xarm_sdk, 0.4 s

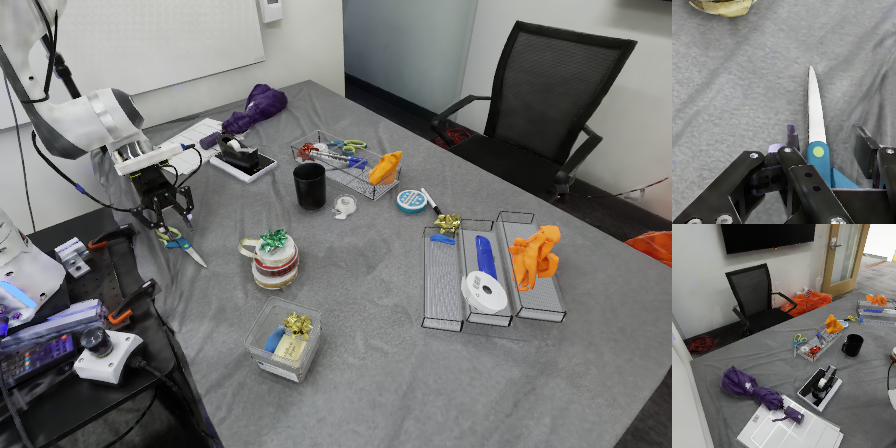R 299 -1 53, 7 -67 -74, -99 -13 2, 44. Camera 255 -730 624, 41 62 -67, 81 -58 -4
arm.set_servo_cartesian([299.3, -1.4, 52.7, 178.1, -42.6, -81.3])
arm.set_gripper_position(426)

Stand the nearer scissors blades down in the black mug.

arm.set_servo_cartesian([299.6, -5.7, 53.0, 180.3, -44.8, -81.4])
arm.set_gripper_position(427)
